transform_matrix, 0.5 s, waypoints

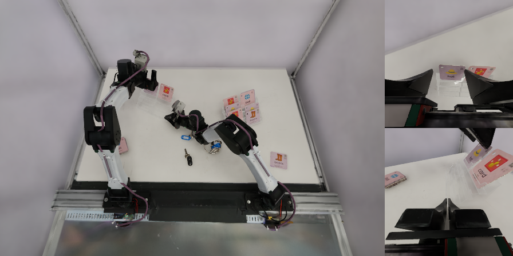R 407 160 39, 46 89 -5, 89 -46 2, 0. L 565 256 140, 80 -35 -49, -40 -92 1, 90. Camera -179 11 941, 50 2 -87, 2 -100 -1
right matrix: 0.008 0.890 0.455 0.407 0.053 -0.455 0.889 0.160 0.999 0.017 -0.051 0.039; gripper: 0.000
left matrix: 0.455 -0.400 0.796 0.565 -0.193 -0.916 -0.351 0.256 0.869 0.006 -0.494 0.140; gripper: 0.090

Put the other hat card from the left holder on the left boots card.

right matrix: 0.045 0.896 0.443 0.401 0.091 -0.445 0.891 0.163 0.995 0.000 -0.102 0.023
left matrix: 0.396 -0.427 0.813 0.571 -0.209 -0.904 -0.373 0.245 0.894 -0.022 -0.448 0.152; gripper: 0.091
